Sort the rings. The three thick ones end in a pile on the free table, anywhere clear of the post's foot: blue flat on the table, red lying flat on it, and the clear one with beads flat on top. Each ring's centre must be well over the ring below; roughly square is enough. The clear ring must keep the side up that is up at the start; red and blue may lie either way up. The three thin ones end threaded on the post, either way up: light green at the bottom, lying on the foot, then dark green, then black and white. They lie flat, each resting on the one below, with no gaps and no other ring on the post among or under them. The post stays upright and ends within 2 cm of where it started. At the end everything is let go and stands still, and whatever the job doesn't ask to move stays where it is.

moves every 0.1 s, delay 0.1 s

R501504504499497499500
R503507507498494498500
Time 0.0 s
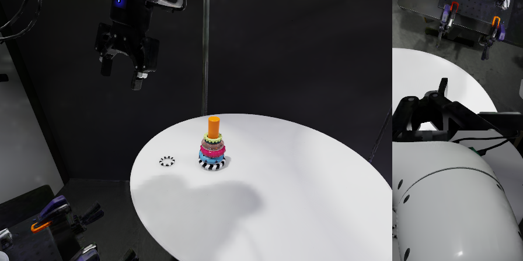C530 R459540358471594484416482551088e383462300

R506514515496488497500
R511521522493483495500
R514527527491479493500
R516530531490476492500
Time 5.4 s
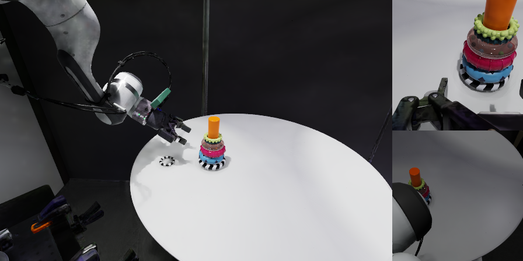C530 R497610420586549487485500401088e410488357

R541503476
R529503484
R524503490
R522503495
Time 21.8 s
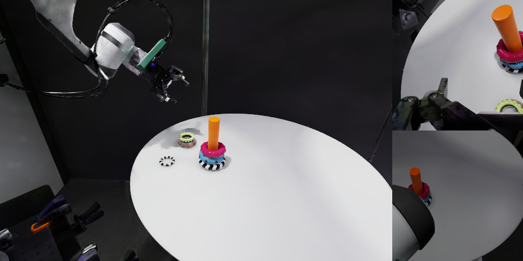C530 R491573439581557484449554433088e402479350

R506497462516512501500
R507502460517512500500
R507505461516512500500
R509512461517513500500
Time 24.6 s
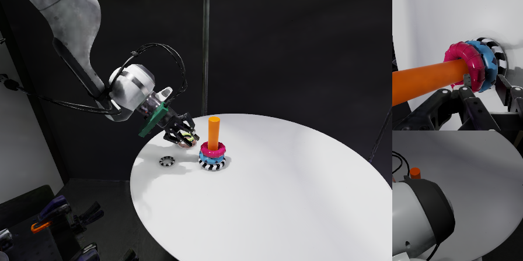C530 R500609411573567488434574509037e412481349

R511505509
R511505509
R510505508
R507504505
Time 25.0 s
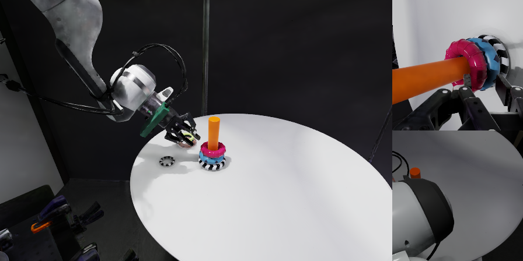C530 R501609412574566488434575510037e412482349

R504502503
hold
hold
R499498499
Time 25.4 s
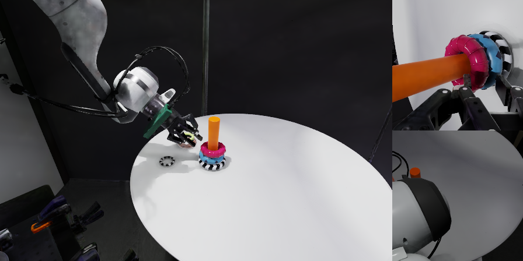C530 R503611414574566488435575510037e413484351

R498498498
R498498498
R498498498
R498498498
R498498498
R498498498
R498498498
R498498498
R498498498
R498498498
R499498498
R499498499
hold
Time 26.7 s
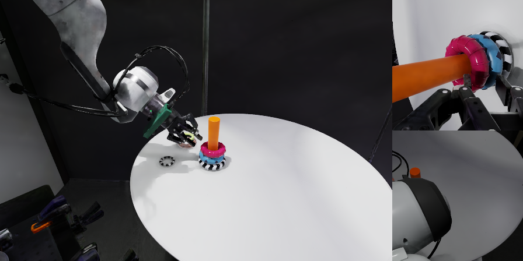C530 R503610413574566488435575510037e413484351

hold
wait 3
R506504499
R512507497
R517510496
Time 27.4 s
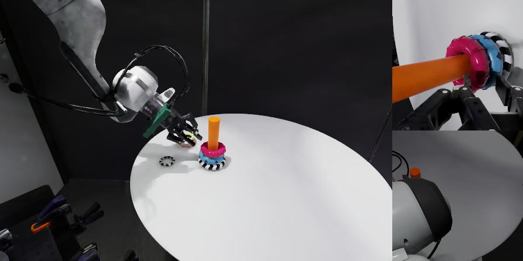C530 R503610413574566488435575510037e413483350

R520513496
R519515498
R515518502
R512519506
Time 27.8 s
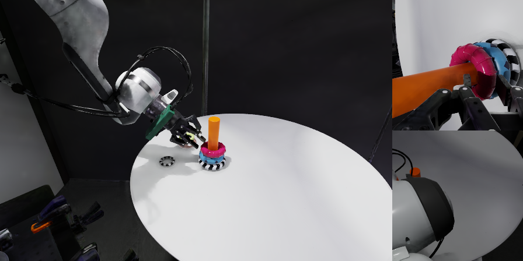C530 R506611410575565487436576510037e414484350

R510520508
R507519509
R506519509
R505517508
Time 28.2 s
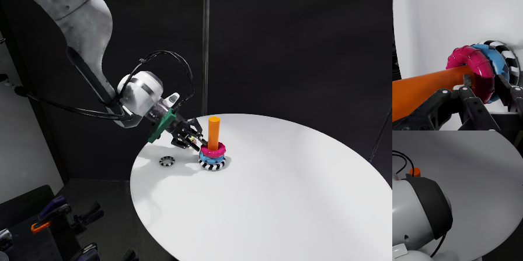C530 R507614410575565487436576509037e415486351

R505514508
R506511508
R506510509
R506509509
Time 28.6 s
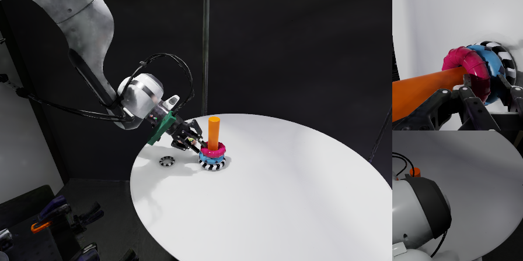C530 R506615410575565487436576509037e416487352

R506508507
R505507504
R503504502
R501502500
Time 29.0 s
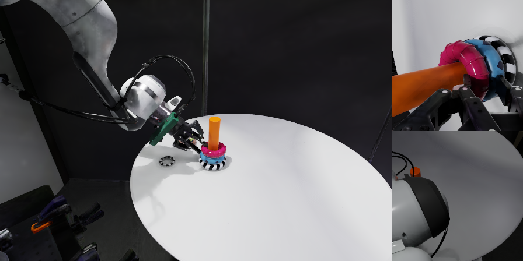C530 R508617412575565488435576510037e417488354

R499502499
R499502499
R499502498
R499502498
R499502498
R499502498
R499502498
R499502498
R499502498
R499502498
R499501498500500500463
R500500498500500500463
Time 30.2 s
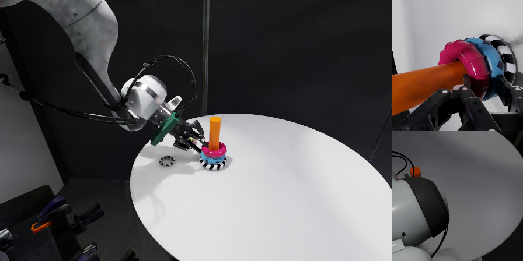C530 R508617412575565489435576510035e417489354

R499497498499500501467
R496496498499500501473
R496496498499501501473
R496496498499501501473
R496496498
R496496498
R496496498
R496496498
R496496498
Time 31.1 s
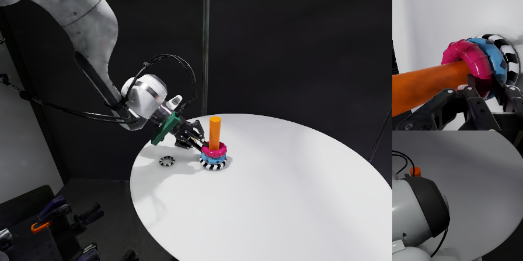C530 R509616412575565489436576511027e417488353

R496496498
R497496499
R497496499
R498496499
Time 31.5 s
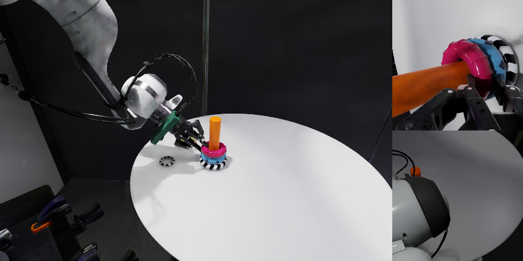C530 R508616412574566488435575511027e417488353

R499497499
R500497499
R502497500
R502497500
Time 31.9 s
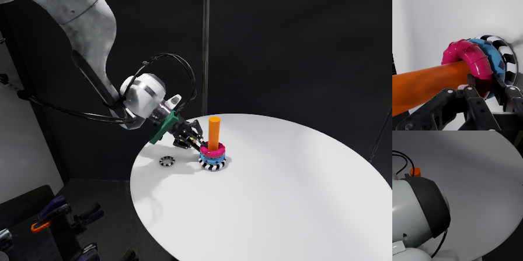C530 R507616412574566488435575510027e416487353

R503497500
R502498501
R502498501
hold
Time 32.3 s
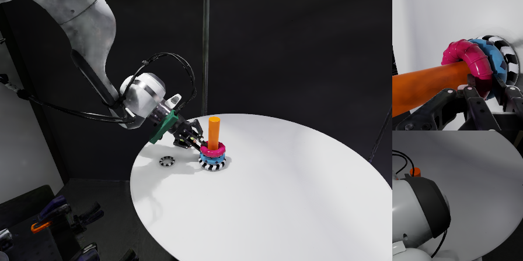C530 R508615412574566487435575510027e416487353

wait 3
R500493500
R499485499
R498472498
R497463497
